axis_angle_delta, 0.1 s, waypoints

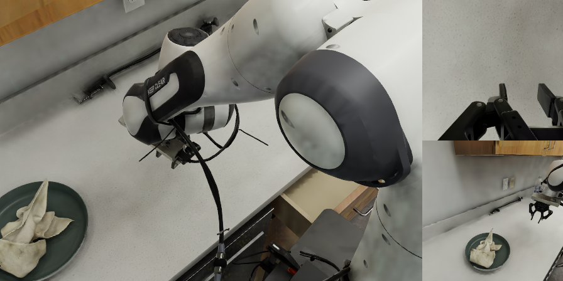R 505 -64 322, 12 13 -98, 99 9 14, 42. Camera 41 302 1113, 42 -46 -78, -74 -67 0

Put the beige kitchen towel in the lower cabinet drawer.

position: 1.9 3.8 -0.3; rotation: -0.46 0.66 0.60 3.3; gripper: 4.2
